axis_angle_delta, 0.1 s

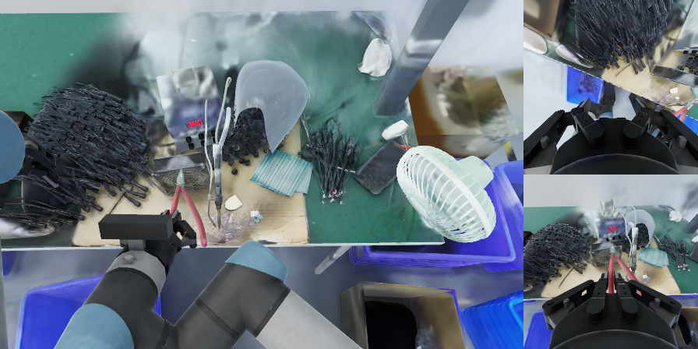R 320 132 178, 71 -1 -70, -2 -100 -1, 11. L 354 369 232, -16 -8 -98, 42 -91 0, 85. Camera 142 -37 748, 42 0 -91, -1 -100 0

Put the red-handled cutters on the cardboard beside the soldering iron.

right position: -0.1 1.7 -7.9; rotation: -0.22 0.71 0.67 0.9; gripper: 0.0
left position: 0.0 0.0 0.0; rotation: 0.13 -0.99 -0.09 0.1
